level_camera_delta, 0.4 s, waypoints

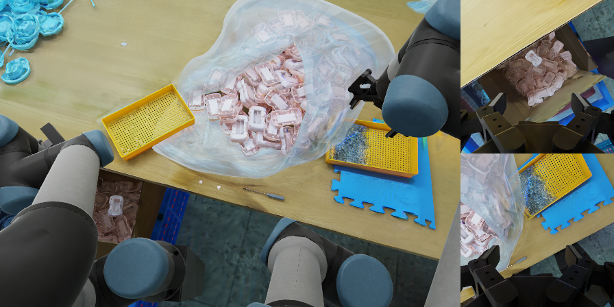R 302 627 329, -1 100 0, 69 0 -72, 85. L -451 874 280, 1 100 0, 70 0 -72, 85. Camera 936, 1 93 37, 100 -1 0

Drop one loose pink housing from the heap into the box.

R500500500 L615461569490486496501
